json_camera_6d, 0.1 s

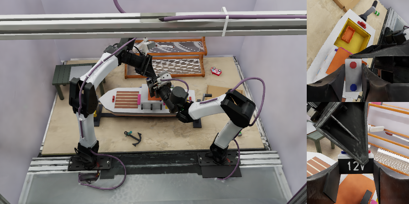R 1 -101 1295, -51 -75 42, 86 -46 22, 56. L 1 -127 1297, 86 26 44, 37 27 -89, 28. Camera 1172, 0 -66 -75
{"right": {"position": [0.001, -0.101, 1.295], "rotation": [-0.031, -0.470, -0.882, 0.859, -0.463, 0.217], "gripper": 0.056}, "left": {"position": [0.001, -0.127, 1.297], "rotation": [0.349, -0.927, -0.136, 0.369, 0.269, -0.889], "gripper": 0.028}}

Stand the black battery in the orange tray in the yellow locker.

{"right": {"position": [0.001, -0.101, 1.295], "rotation": [-0.031, -0.470, -0.882, 0.859, -0.463, 0.217], "gripper": 0.014}, "left": {"position": [0.001, -0.127, 1.297], "rotation": [0.350, -0.927, -0.133, 0.370, 0.267, -0.890], "gripper": 0.000}}
